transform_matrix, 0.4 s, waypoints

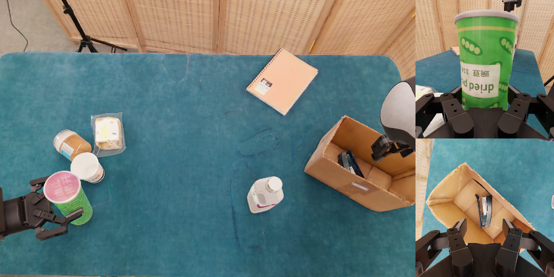R 484 -426 210, -8 -2 -100, -27 96 0, 58. L 328 278 142, 42 -87 -25, -89 -44 6, 57. Camera 232 -39 823, 38 4 -93, 10 -100 0
right matrix: -0.959 -0.271 -0.082 0.484 -0.270 0.963 -0.020 -0.426 0.084 0.003 -0.996 0.210; gripper: 0.058
left matrix: 0.161 -0.894 0.417 0.328 -0.195 -0.443 -0.875 0.278 0.967 0.060 -0.246 0.142; gripper: 0.057

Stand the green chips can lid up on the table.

right matrix: -0.960 -0.267 -0.084 0.484 -0.266 0.964 -0.024 -0.426 0.088 -0.001 -0.996 0.210
left matrix: 0.004 -0.817 0.577 0.328 0.007 -0.577 -0.817 0.313 1.000 0.008 0.003 0.134; gripper: 0.017
